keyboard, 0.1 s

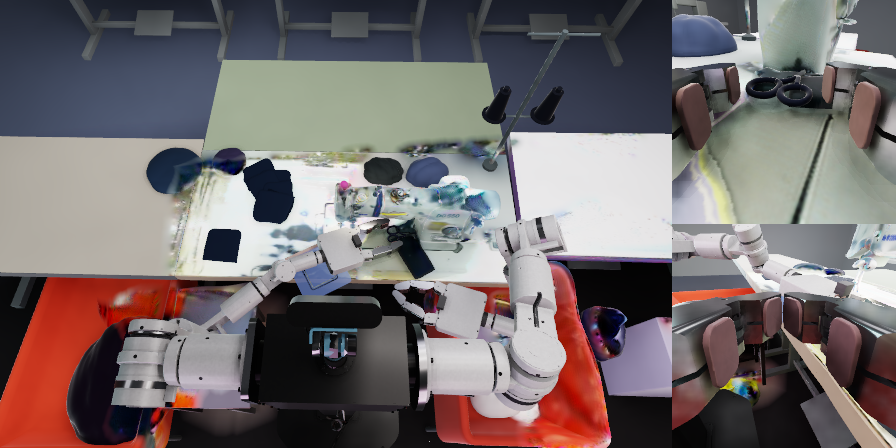R 186 1291 414, -91 17 38, 38 0 92, 17. L 204 1368 663, 91 14 38, 39 -3 -92, 95. Camera 1393, -1 89 46, 100 1 0

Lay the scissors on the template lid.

L> f1 z2
